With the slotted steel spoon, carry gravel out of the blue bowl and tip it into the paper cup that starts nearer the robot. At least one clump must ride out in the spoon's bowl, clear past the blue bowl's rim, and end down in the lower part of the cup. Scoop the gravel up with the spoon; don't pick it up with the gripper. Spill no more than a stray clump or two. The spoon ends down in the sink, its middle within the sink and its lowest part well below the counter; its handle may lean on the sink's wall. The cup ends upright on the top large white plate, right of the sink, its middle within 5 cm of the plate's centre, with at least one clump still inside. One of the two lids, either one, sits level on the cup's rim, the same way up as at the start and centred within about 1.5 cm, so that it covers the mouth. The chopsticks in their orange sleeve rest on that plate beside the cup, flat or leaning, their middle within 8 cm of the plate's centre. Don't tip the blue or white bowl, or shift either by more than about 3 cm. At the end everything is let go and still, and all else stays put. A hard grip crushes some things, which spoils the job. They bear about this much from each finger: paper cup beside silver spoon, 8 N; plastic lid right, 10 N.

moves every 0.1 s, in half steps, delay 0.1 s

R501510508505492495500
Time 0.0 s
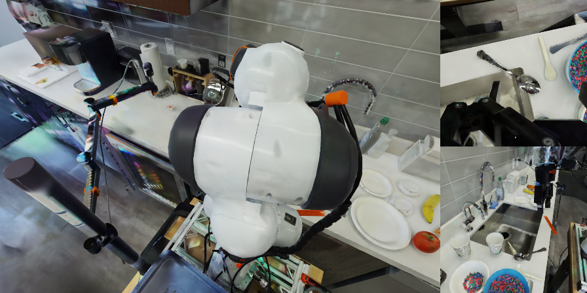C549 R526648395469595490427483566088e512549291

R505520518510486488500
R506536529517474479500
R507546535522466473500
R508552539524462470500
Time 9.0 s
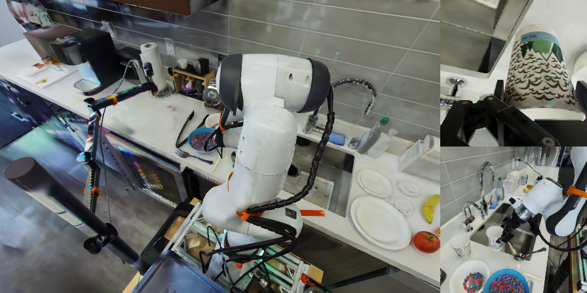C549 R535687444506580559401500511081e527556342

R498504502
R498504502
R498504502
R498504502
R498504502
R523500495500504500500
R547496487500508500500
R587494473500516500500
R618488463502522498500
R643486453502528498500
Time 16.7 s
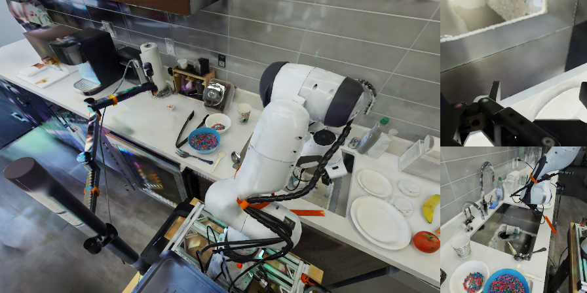C549 R634705384547587511558459570089e549567350

R460580560533560544500e506536540
R462586558533560544500
R461590552533560546500
R459592552535562547500
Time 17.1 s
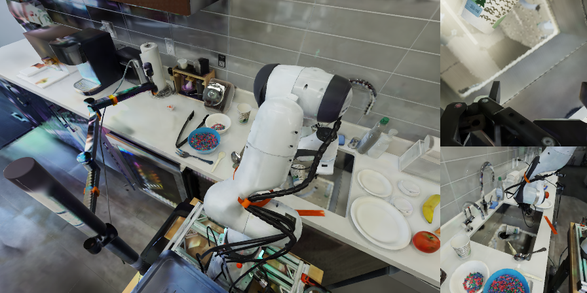C549 R626715392532594515583465544089e548570355

R458590557535562549500
R460588558536562551500e564550511
R460588562536560551500
R468574555530552542500
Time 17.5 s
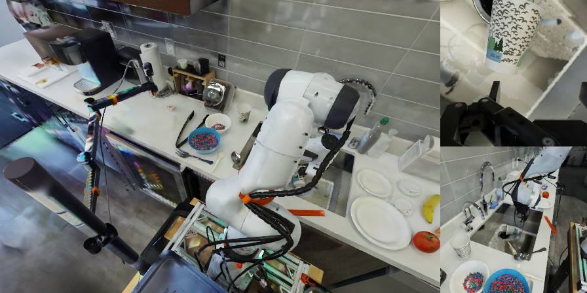C549 R619726397517596522596480517089e554575356

R475564548525542535500
R487542534518528524500
R494524525512518514500
R499512518507512509500
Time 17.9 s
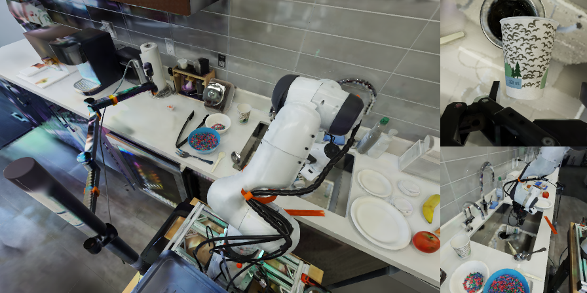C549 R614736403505595532600497494089e561580357

R500504516505508505500
R498504514505506505500
R497504510505506505500
R499504506503506506500
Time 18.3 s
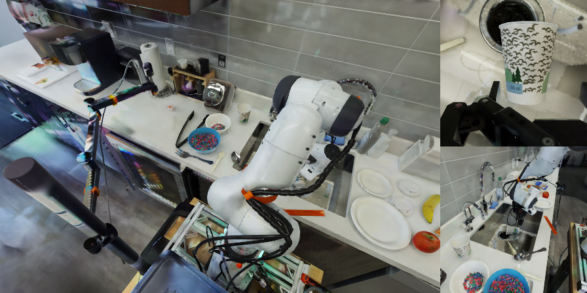C549 R614736404505594533600498492089e561581357

R500504502
R502504502
hold
hold
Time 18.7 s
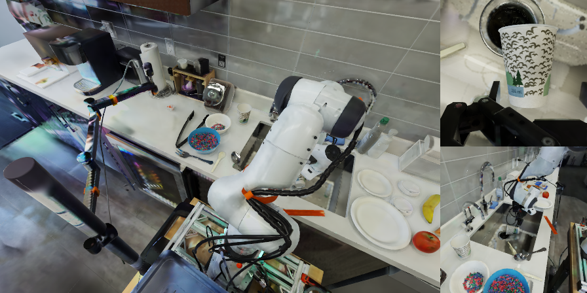C549 R614737405504594535599500489089e562582357

hold
hold
hold
hold
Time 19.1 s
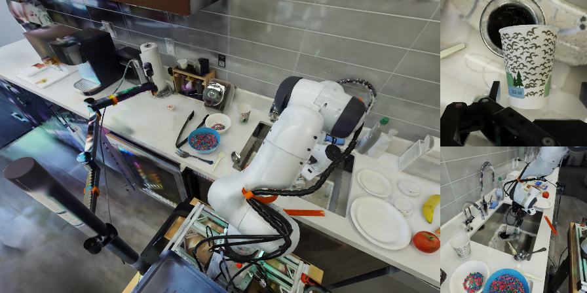C549 R614737405503594534599501489089e563582357

hold
R499522508
R497544521
R496566531500498500500
R497580537
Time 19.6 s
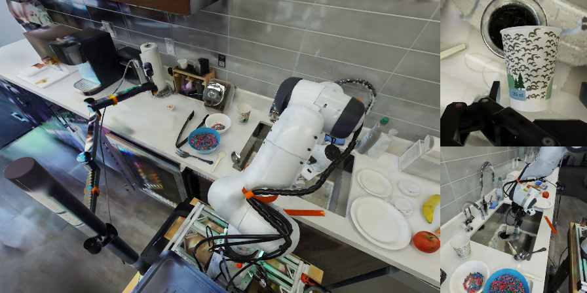C549 R613738406503594534599501490089e563583357

R501582536
R507580535499496496500
R510566525499498494500
R512554516499498492500
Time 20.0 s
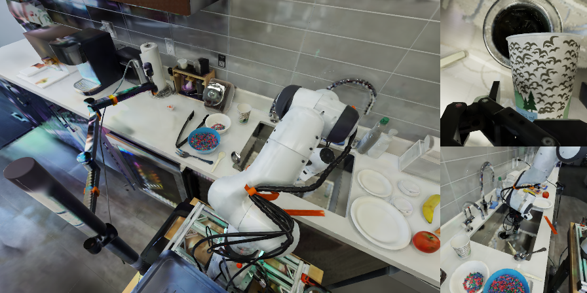C549 R612750412500594535599504491089e566593362

R511540508499498492500
R511528505499498492500
R508516503499500492500
R508508501499500492500
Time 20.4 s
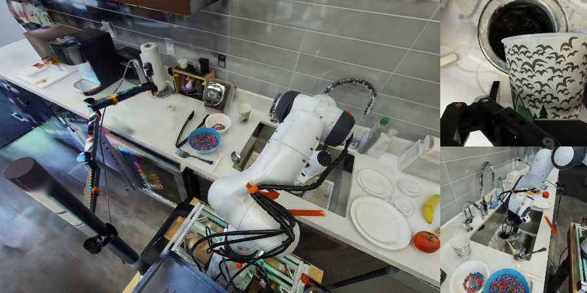C549 R612756413500594535600503491089e568599364

R506504501499500494500
R506502499497498494500
R506500499497498494500
R504502497497498494500
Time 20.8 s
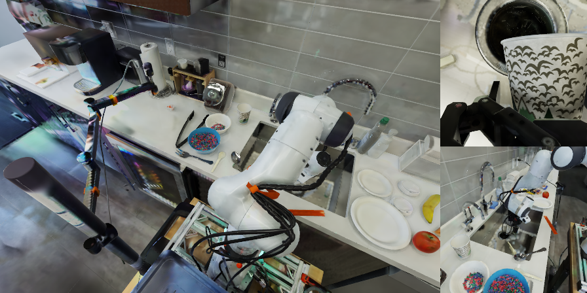C549 R612757413501594535600503491089e568600365

hold
hold
hold
hold
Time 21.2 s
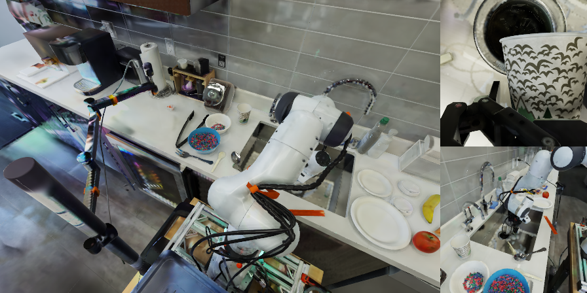C549 R613757413502594534600500492089e568600365

hold
hold
hold
R502498500500500500491
R502498498500500500491
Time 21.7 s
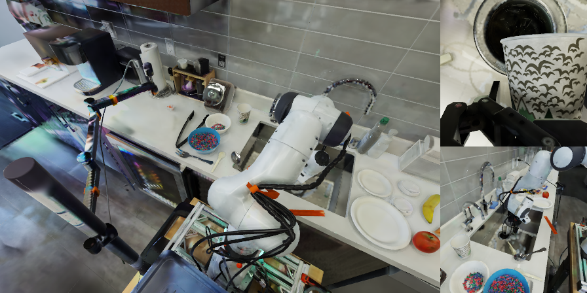C549 R613757413503594534600500492089e568600365

R502498498500500500494
hold
hold
hold
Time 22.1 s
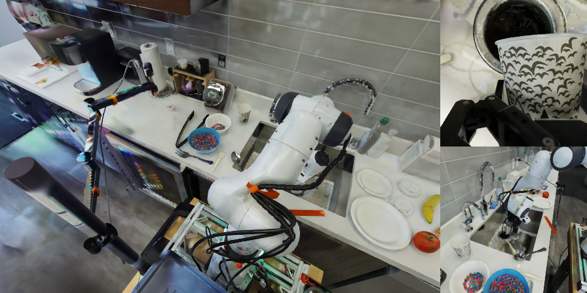C549 R613757413503594534600500492080e568600365

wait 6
R500498512
R500498526
R501498538
R501498546
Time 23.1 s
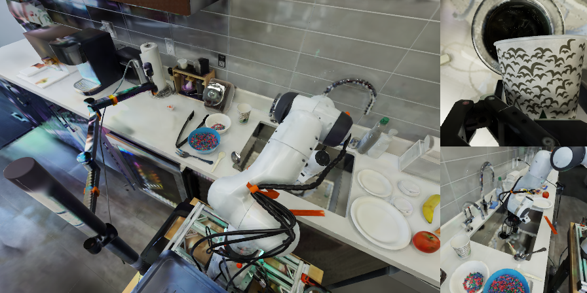C549 R614756414503594534600500492080e567600365

R499494547508502501500
R498492543514502500500
R501484538524502501500
R505478536530502500500
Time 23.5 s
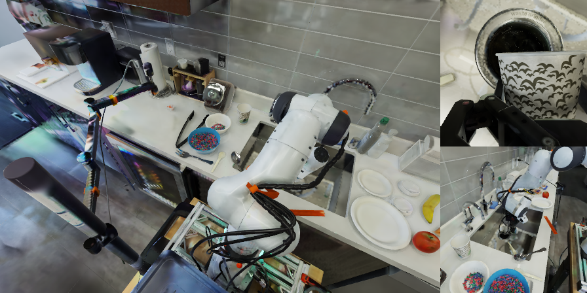C549 R613755419504593537600499492080e566600366

R507466531536500501500
R508456527540500498500
R505444523544500498500
R498436516544498498500
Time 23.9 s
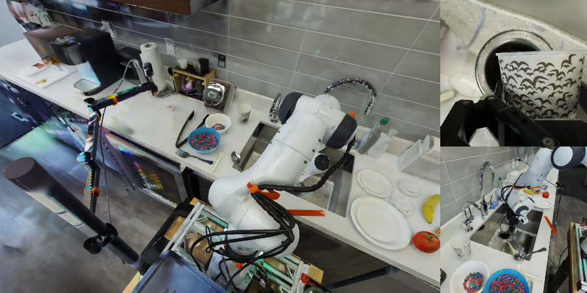C549 R614752424505585552600500491080e570599363

R493430507542498498500
R490428499538498499500
R487424494536498499500
R484424490532498499500
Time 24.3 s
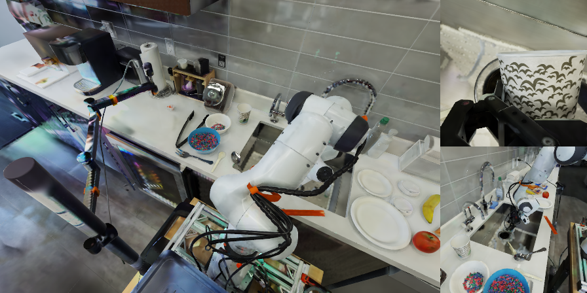C549 R616745427507572569600499491080e573595357

R482422488530500500500
R482420488530500500500
R482418488528500500500
R482416488528500500500
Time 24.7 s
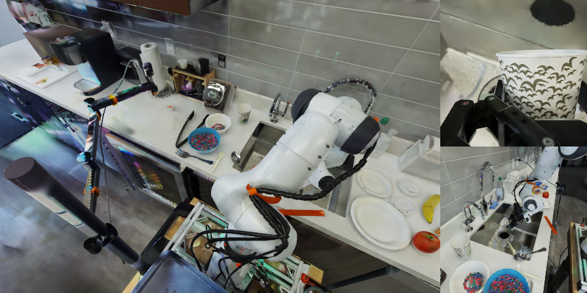C549 R616737427507561579600499491080e574590352

R482414488528500500500
R482414490528500500500
R480434491520500501500
R480456491510500503500
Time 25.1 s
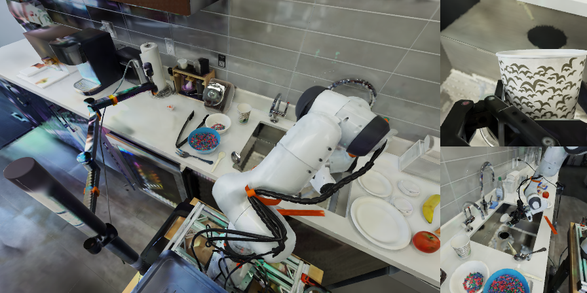C549 R616728426508551586600499491080e575586348

R479472493
R479480497
R480482499
R480484501
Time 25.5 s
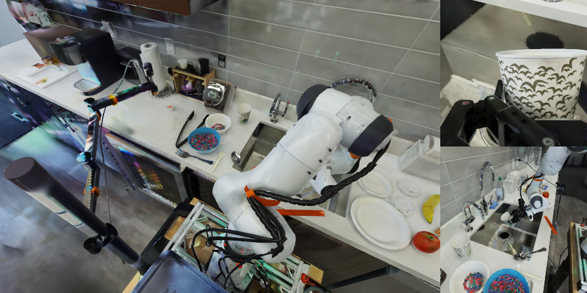C549 R617724425508548587600499491080e574583346

R482486499
R488490500
R496492499
hold
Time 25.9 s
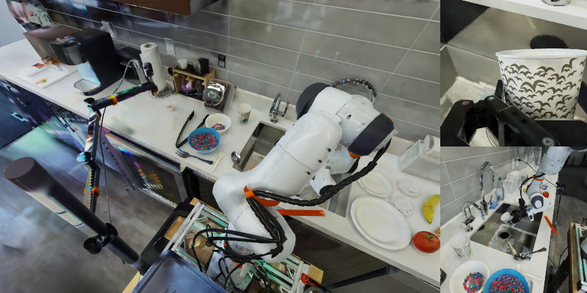C549 R614723425507547588600500492080e573582346

hold
hold
R502504500
R500504500
